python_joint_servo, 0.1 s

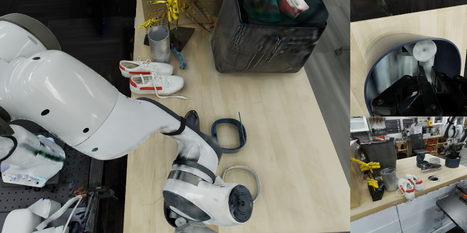R joints -4 32 -17 -110 7 117 -105, 482 -189 61, -37 8 -92, -91 17 38, 16. Camera 481 -261 845, 2 46 -89, 100 -6 -1
arm.servo_j([-0.075, 0.553, -0.300, -1.924, 0.119, 2.050, -1.840])
arm.gripper.move(0.016)

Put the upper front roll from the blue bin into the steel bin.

arm.servo_j([-0.060, 0.465, -0.318, -1.922, 0.089, 1.953, -1.821])
arm.gripper.move(0.000)
